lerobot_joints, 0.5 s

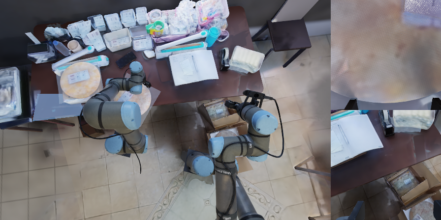R joints -73 -53 -112 -79 83 15, 365 -345 415, 47 -1 -88, -1 -100 1, 88. L joints -77 -106 -125 -38 89 212, 485 252 5, 0 0 -100, 33 94 0, 88. Camera 81 -27 1258, 19 5 -98, 24 -97 0
{"right_j1.pos": -73.4, "right_j2.pos": -53.1, "right_j3.pos": -112.1, "right_j4.pos": -79.0, "right_j5.pos": 83.3, "right_j6.pos": 14.9, "right_grip.pos": 100, "left_j1.pos": -76.6, "left_j2.pos": -106.3, "left_j3.pos": -125.1, "left_j4.pos": -37.9, "left_j5.pos": 88.6, "left_j6.pos": 212.1, "left_grip.pos": 100}

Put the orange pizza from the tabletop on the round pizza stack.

{"right_j1.pos": -73.4, "right_j2.pos": -53.1, "right_j3.pos": -112.1, "right_j4.pos": -79.0, "right_j5.pos": 83.3, "right_j6.pos": 14.9, "right_grip.pos": 100, "left_j1.pos": -76.1, "left_j2.pos": -102.9, "left_j3.pos": -125.1, "left_j4.pos": -41.3, "left_j5.pos": 88.6, "left_j6.pos": 212.6, "left_grip.pos": 100}
